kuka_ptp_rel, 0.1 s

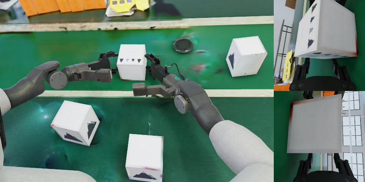R joints 46 38 -68 -65 -27 -10 -12, 643 -124 59, 81 57 -16, 18 2 98, 49. L joints -60 24 84 -56 2 -12 -4, 652 4 51, 66 -67 -35, -49 -3 -87, 50. Camera 7 -198 703, 60 13 -79, 10 -99 -8

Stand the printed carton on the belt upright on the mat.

R: PTP_REL {A1 0.06, A2 -0.08, A3 -0.07, A4 -0.14, A5 -0.02, A6 -0.18, A7 0.03}
R: GRIP(48.9)
L: PTP_REL {A1 -0.05, A2 -0.10, A3 -0.03, A4 -0.08, A5 -0.03, A6 -0.23, A7 -0.09}
L: GRIP(49.4)
